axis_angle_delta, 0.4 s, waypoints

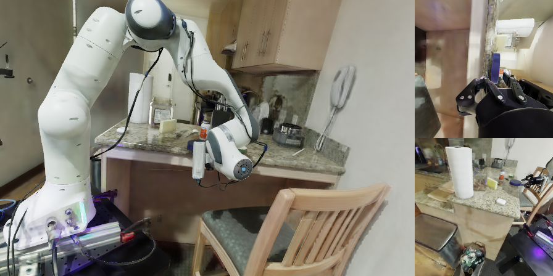R 506 -92 14, 48 85 -21, 10 18 98, 45. Camera -199 -658 336, 75 60 -28, 65 -75 15

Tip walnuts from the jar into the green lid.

position: -1.1 -1.9 3.0; rotation: 0.50 -0.47 -0.73 0.5; gripper: 4.5
